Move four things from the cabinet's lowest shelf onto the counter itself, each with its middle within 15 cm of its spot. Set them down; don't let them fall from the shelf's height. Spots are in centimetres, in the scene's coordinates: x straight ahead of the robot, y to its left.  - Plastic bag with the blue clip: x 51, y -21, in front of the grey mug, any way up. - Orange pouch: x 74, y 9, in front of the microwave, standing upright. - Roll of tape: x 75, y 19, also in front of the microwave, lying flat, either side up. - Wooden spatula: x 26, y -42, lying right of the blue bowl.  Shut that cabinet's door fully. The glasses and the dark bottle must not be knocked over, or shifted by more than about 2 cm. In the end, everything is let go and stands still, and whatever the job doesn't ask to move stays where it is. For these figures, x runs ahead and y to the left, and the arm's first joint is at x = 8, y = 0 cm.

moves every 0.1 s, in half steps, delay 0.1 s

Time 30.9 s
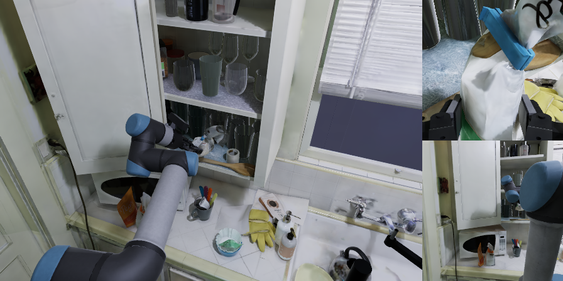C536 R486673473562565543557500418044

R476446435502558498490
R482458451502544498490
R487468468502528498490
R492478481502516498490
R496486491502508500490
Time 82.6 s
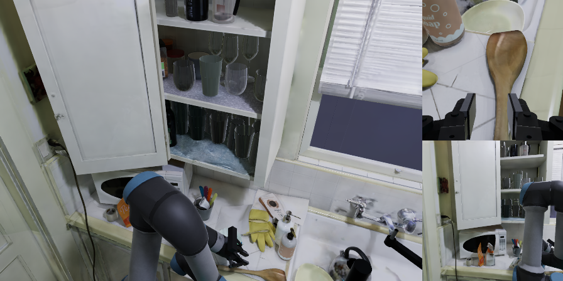C536 R535774421572569503495510401028

R379406527460482476490
R364398532454480473495
R391416527463484479490
R383410528460482476490
R378404532460480476495
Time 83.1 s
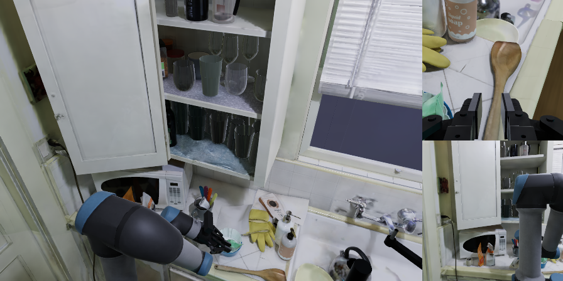C536 R517761425580560496504488401018

R364396534455478472490
R390416529465482479495
R384410530461480478495
R378404532458480476490
R364396534454478473495
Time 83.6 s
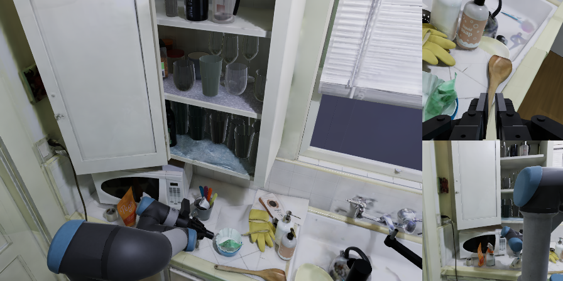C536 R499749430587549493511467406008

R391414527463482477492
R401422523467484480493
R412430520472486481500
R435448513479490488500
R457464509486494491500
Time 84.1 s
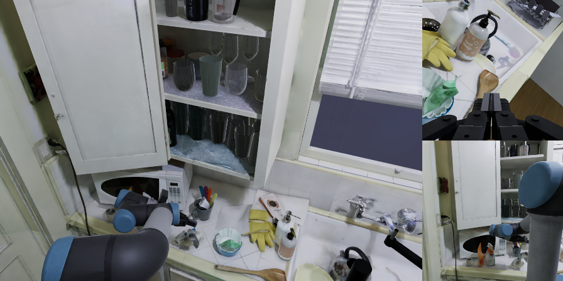C536 R483737434592538492514449415001

R477480505493496495500
R488490502
R494496501
hold
hold
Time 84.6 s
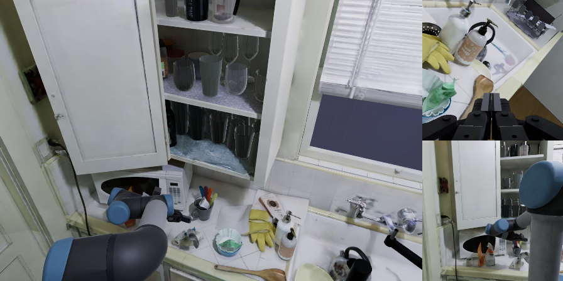C536 R479733435593535493514445418001

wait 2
R500500502
R494500509496496501499
R484498520494492501499
R469496535491486504499
R453494551487478505499
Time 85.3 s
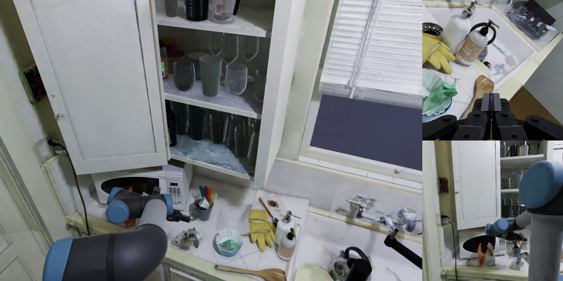C536 R478733436593535494516444419001

R436494566483472506499
R421492580479464506499
R402492590475458507499
R385490597471452506499
R368488603468448505499
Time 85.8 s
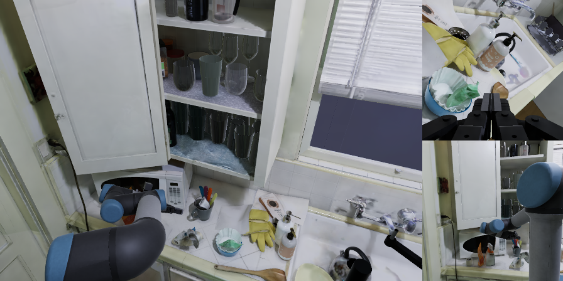C536 R468732446593538505529437428001

R351486607466442503499
R334486606465438501499
R317486603463434500499
R302486598463430498499
R288484591462426494499
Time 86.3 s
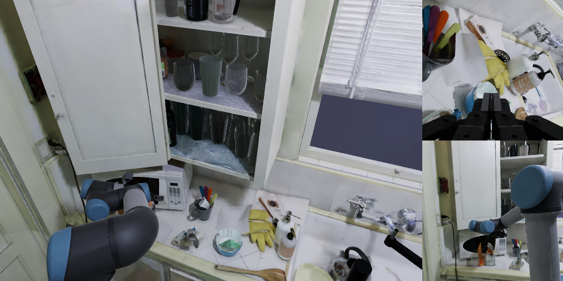C536 R446730462588541525548427452001

R278484581463424491499
R270484570465422487499
R263484558466422485499
R258484544467422480499
R257484530471422477499
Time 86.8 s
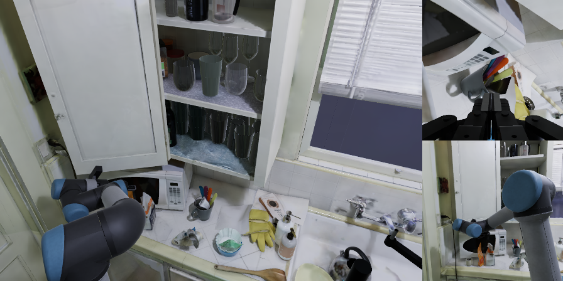C536 R413727474575545549556418488001

R259484518473424477499
R264486504476426474499
R274486492480430473499
R284488482483434475499
R298488473485438475499
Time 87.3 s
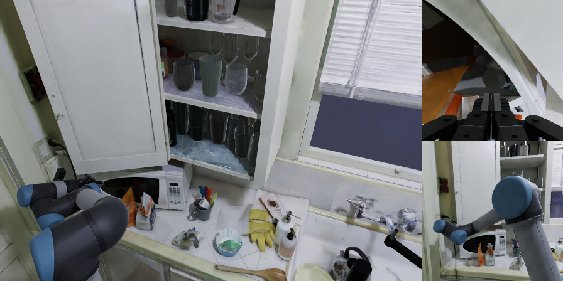C536 R378725477557545569544413520001

R315490467489442476499
R335492465491448477499
R356492465494454479499
R379494466494462483499
R404496471497470486499
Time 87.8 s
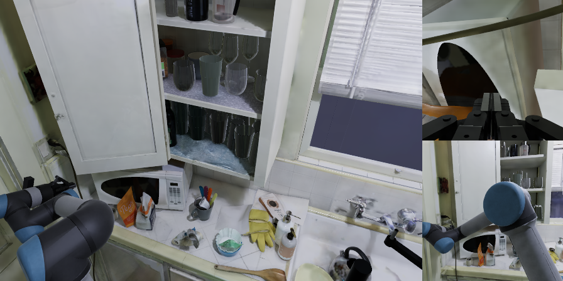C536 R351723473541543580525410535001

R430498478498478490499
R456498485499486494499
R474500491499492496499
R487500497
R494500499
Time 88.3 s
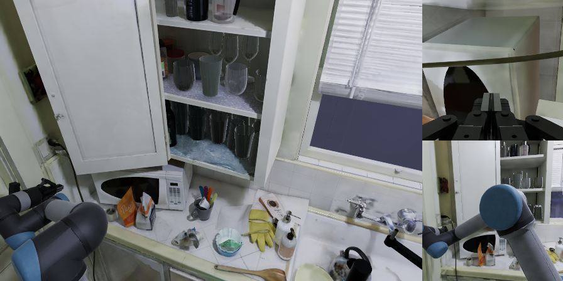C536 R341723469534542584516409539001

hold
hold
hold
R506488519
R516474538
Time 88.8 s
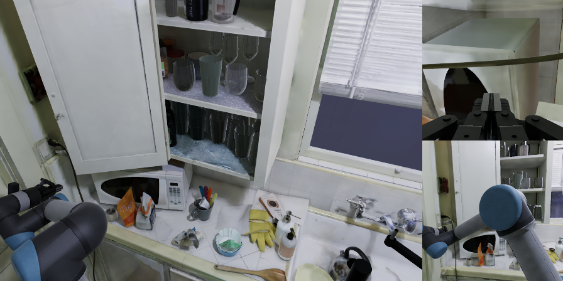C536 R340723469534542584516409539001

R524462556
R531452569
R535446579
R538442582
R538438584
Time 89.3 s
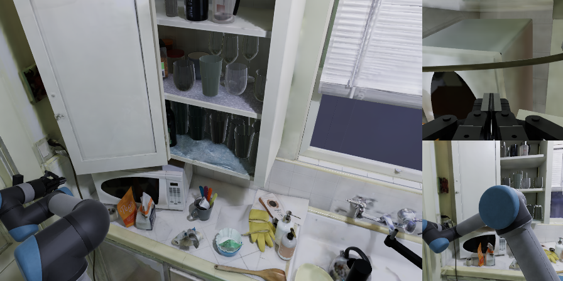C536 R343718477534542584515409539001

R538438584
R535446570
R534454556500504500499
R532468528500508500499
R531480502500512500499
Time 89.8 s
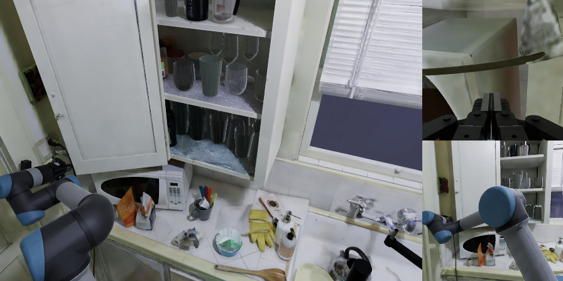C536 R348710488534542584516409539001

R529488482500516500499
R527490474500516500499
R526490466500516500499
R522492461500516500499
R521492455500516500499
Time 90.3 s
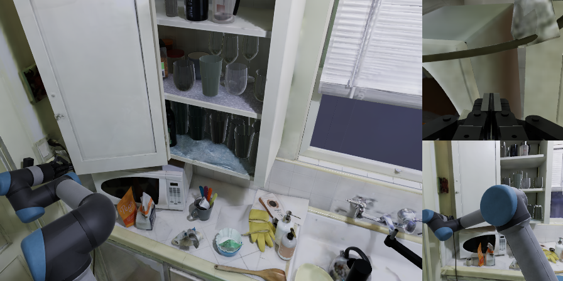C536 R351708487540542581518409538001

R523492452502516500499
R522494450502516500499
R522494450502514500499
R524494450500514500499
R524494450500514500499
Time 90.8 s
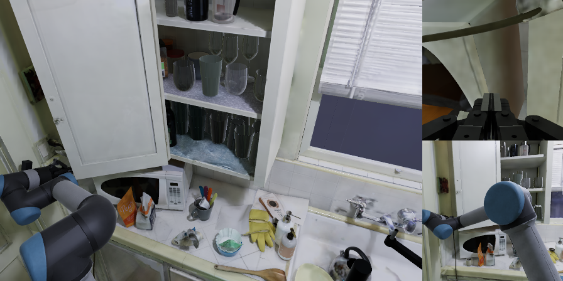C536 R354708480546542578521409537001

R524494450500512500499
R524494450500512500499
R524494450502512500499
R527494452502510500499
R527494452502510500499
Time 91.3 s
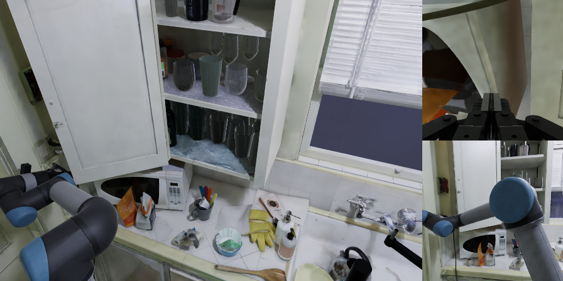C536 R356708473551543575523410536001

R527494452502510500499
R527494452500510500499
R527494452500508500499
R529494453500508500499
R529494453500508500499
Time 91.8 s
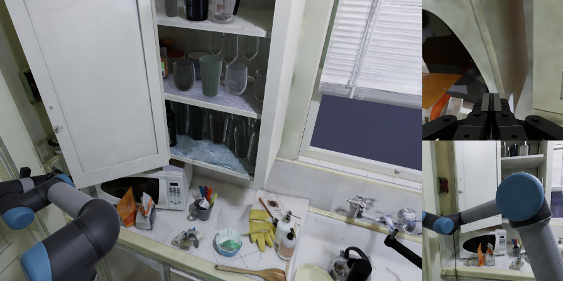C536 R360708466554542573525409534001

R529494453502508500499
R529494453502506500499
R529494453502506500499
R531494455
R531494455500506500499
